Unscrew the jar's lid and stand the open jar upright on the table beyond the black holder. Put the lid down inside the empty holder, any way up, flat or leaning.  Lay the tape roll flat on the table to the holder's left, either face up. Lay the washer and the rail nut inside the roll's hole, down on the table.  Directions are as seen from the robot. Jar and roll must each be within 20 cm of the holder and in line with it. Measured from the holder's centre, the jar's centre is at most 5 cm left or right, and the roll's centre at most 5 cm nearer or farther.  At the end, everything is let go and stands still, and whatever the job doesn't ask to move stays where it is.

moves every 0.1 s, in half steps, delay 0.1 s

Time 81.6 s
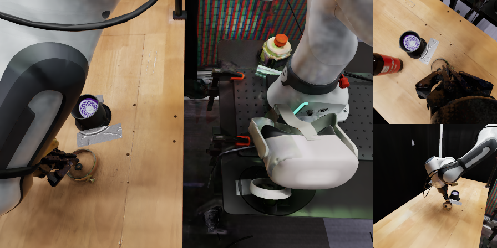C563 R433637295529591528563504423009e512522317

R499522488495496494491
R498518491496498495491
R498510494
hold
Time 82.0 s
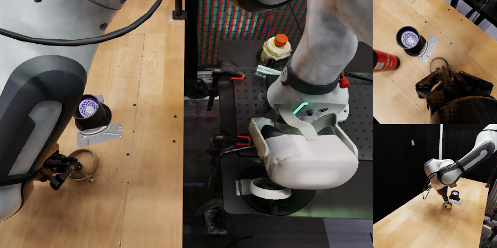C563 R432641293531591528565501424009e510524316

R500496497
R502494499
R503496498
R506498498
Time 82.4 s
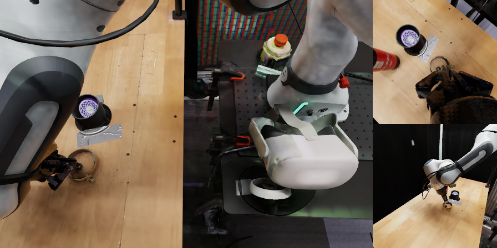C563 R432641293531591528565501424009e510525317

R506498498
R504498499
R506498501
R504498502
R504498502
R504498502
R504498502
R504498502
R504498502
R504498502
R504498502
hold
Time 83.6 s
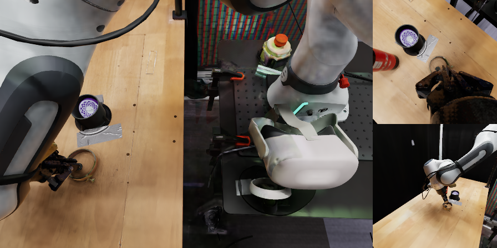C563 R432641293531591527565500424009e510525317

hold
hold
hold
hold
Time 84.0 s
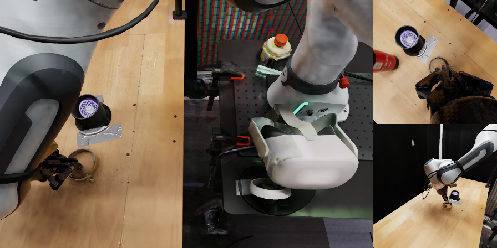C563 R433640293531591527565500424009e510524317

hold
R496506505500516503491
R497510510500532503491
R496512515501544502491
R496514518501552502491
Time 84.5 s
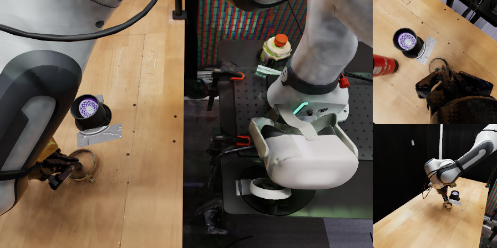C563 R433640293533591524559500419009e510524317

R496516518500554500491
R496520518500556500491
R496522515500556500491
R496522515503556500491
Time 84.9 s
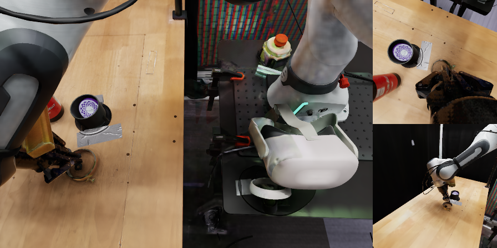C563 R433641297539591513532500405009e509524321

R495524514503556500491
R492526513501556502491
R493536510501550502491
R493542510502544503491
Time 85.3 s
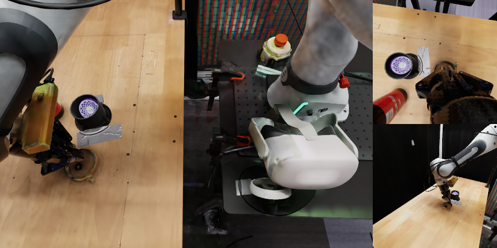C563 R433643299542591503508500400009e508524323

R494540505502532503491
R493540500502520503491
R493536498501512502491
R492536496501506502491
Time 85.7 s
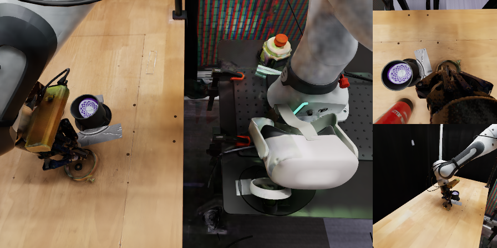C563 R434647301542591497493500400009e507524325

R490530497
R489530496
R489530496
R489530496
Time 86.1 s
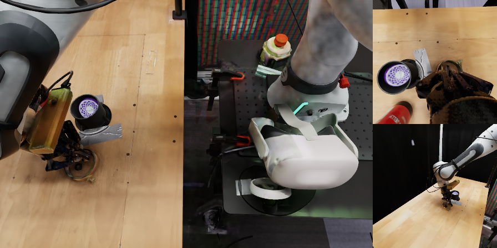C563 R434649301542591497493500400009e507525325

R489532496
R489528496
R488524494
R488520494501504502514
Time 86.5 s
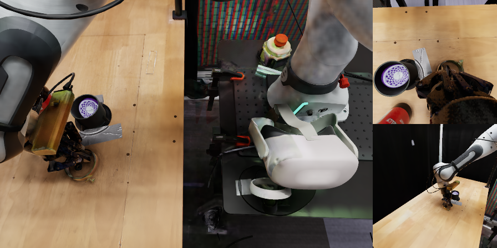C563 R434651301542591497492500400009e507526325

R488518494501504502508
R486518495501502502508
R486518495
R486516495
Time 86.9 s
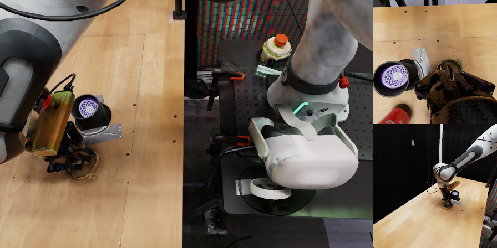C563 R434652301542591497492500400017e506527325

R488512494
R489506496
R492502496
R496498498
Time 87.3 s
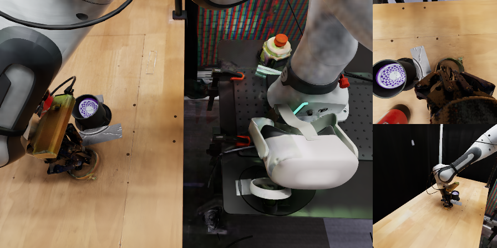C563 R433653300541591497491501400017e506528324

hold
R502498503
R504498505
R504498505
R504498505
R504498505
R504498505
R504498502
R504498502
R504498502
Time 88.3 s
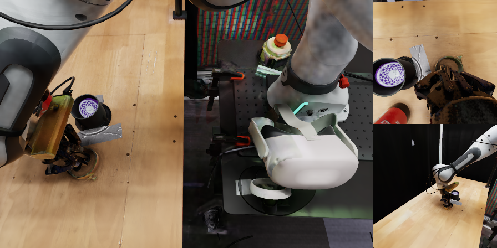C563 R432653300541591497491500400017e505529324

R504498502
R504498502
hold
hold
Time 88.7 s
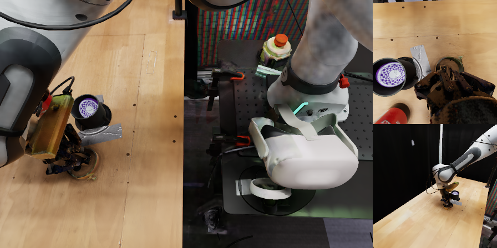C563 R433653300541591497492501400017e505528324

R502490499
R502482499
R502466499
R500452500
R496422498500502507519
R490400497501502512519
R485384494501502524540
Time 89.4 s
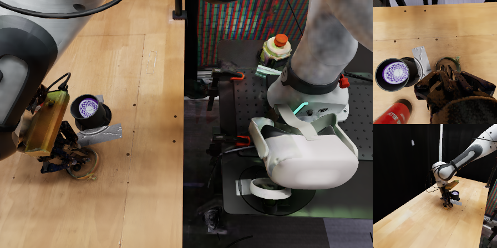C563 R431648300540592497491501400024e507526325

R484378492504500535540
R495412494504500529540
R508448497503500520540
R515482504503500510531
